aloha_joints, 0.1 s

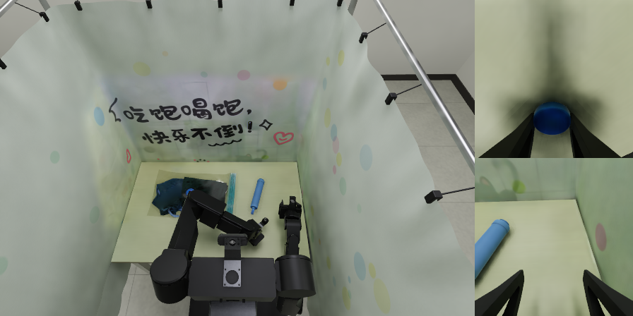R joints 5 3 -10 -116 -7 4 49, 413 -265 123, 89 -5 -45, -5 -100 0, 60. L joints 64 2 -113 102 91 64 -55, 257 -78 12, 0 0 -100, -71 -71 0, 35. Camera -154 -36 1358, 56 2 -83, 1 -100 -2
[1.111, 0.033, -1.981, 1.773, 1.583, 1.121, -0.969, 0.35, 0.082, 0.060, -0.171, -2.029, -0.114, 0.078, 0.853, 0.60]

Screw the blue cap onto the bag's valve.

[1.133, 0.018, -1.946, 1.826, 1.590, 1.193, -0.984, 0.00, 0.082, 0.060, -0.171, -2.029, -0.114, 0.078, 0.853, 0.60]
